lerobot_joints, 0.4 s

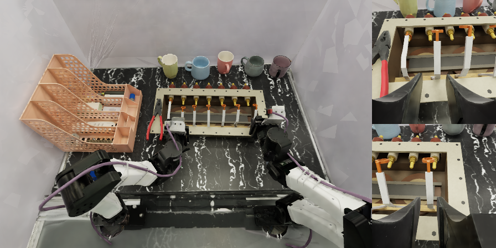R joints 22 60 19 31 23 6, 332 -230 156, 99 0 -16, -1 -100 -3, 24. L joints -54 90 28 57 -48 -5, 316 74 144, 99 -11 -6, -11 -99 2, 31. Camera -94 31 847, 51 2 -86, 1 -100 -2
{"right_j1.pos": 22.5, "right_j2.pos": 60.3, "right_j3.pos": 19.0, "right_j4.pos": 30.8, "right_j5.pos": 23.4, "right_j6.pos": 6.4, "right_grip.pos": 27, "left_j1.pos": -53.9, "left_j2.pos": 89.8, "left_j3.pos": 27.8, "left_j4.pos": 56.8, "left_j5.pos": -47.5, "left_j6.pos": -4.8, "left_grip.pos": 34}

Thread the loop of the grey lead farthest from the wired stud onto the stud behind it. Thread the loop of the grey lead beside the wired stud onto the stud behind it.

{"right_j1.pos": 22.5, "right_j2.pos": 60.3, "right_j3.pos": 19.0, "right_j4.pos": 30.8, "right_j5.pos": 23.4, "right_j6.pos": 6.4, "right_grip.pos": 27, "left_j1.pos": -52.6, "left_j2.pos": 93.1, "left_j3.pos": 29.4, "left_j4.pos": 61.0, "left_j5.pos": -46.3, "left_j6.pos": -3.9, "left_grip.pos": 34}
